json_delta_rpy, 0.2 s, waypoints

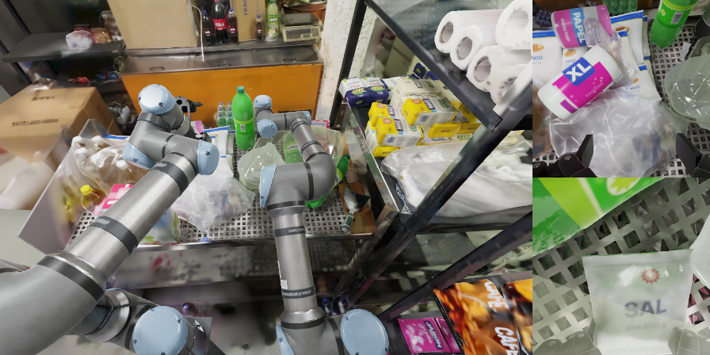R 836 14 10, 0 1 -100, -91 42 0, 68. L 544 250 323, 42 0 -91, 0 -100 0, 87. Camera -120 -25 940, 65 2 -76, 1 -100 -2

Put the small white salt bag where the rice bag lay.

{"right": {"position": {"x": 0.5, "y": -0.8, "z": 0.5}, "rotation": {"roll": 0.0, "pitch": 0.0, "yaw": -0.1}, "grip": 0.39}, "left": {"position": {"x": 0.0, "y": -0.1, "z": 0.0}}}
